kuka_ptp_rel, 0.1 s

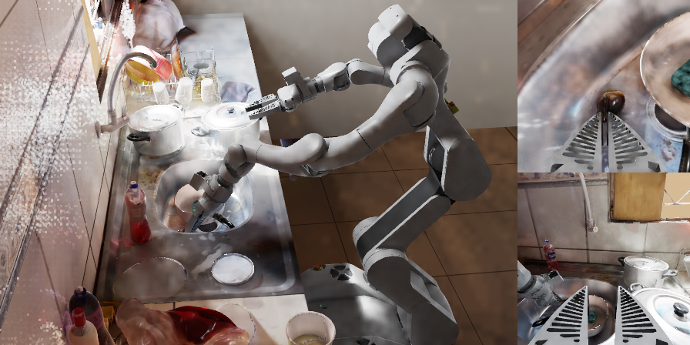R joints -109 -6 30 -158 25 -30 14, 407 -293 216, 94 14 -31, 15 -99 0, 47. L joints -4 5 77 -57 -62 53 27, 643 -22 -80, 51 -5 -86, -58 -76 -30, 7. Camera 564 1572 1241, -8 -82 -56, -100 10 0

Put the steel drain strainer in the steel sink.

R: GRIP(46.3)
L: PTP_REL {A1 -0.04, A2 0.13, A3 -0.11, A4 -0.34, A5 -0.12, A6 0.19, A7 0.20}
L: GRIP(0.0)
